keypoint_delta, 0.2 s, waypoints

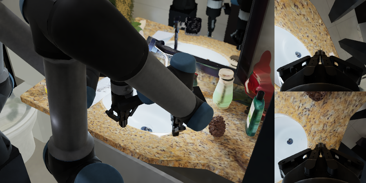R 136 791 768, 0 100 0, 15 0 -99, 2. L -49 796 817, -1 100 0, -86 0 -52, 2. Camera 852, 0 62 78, 100 0 0

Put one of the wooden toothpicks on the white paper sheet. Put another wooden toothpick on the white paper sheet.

R499498502501501495500501504 L501494501506500503498500498
